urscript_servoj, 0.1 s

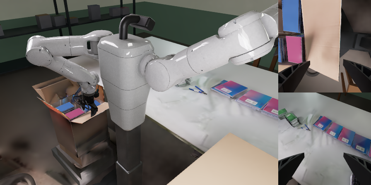R joints 88 -37 -85 -86 88 47 50, 459 -369 449, 50 31 -81, 52 -85 0, 89. L joints 2 62 67 -135 -51 46 28, -41 384 -29, -3 22 -98, 12 -97 -22, 88. Camera -534 -645 779, 58 63 -52, 74 -68 0
servoj([1.5323, -0.6439, -1.4821, -1.5088, 1.5289, 0.8229, 0.8652]) # right
rq_move(1) # right
servoj([0.0265, 1.0825, 1.1738, -2.3610, -0.8926, 0.7965, 0.4828]) # left
rq_move(4) # left

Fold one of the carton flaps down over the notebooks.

rq_move(0) # right
servoj([-0.0064, 1.0376, 1.2113, -2.3105, -0.9155, 0.7588, 0.5066]) # left
rq_move(0) # left
